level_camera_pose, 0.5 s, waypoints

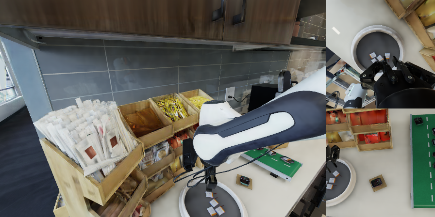R 160 461 396, 0 100 -1, 17 1 99, 30. Camera 528, -1 32 95, 100 4 0
R540615349500600499517501599030

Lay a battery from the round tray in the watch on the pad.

R540625349500600500517500599031
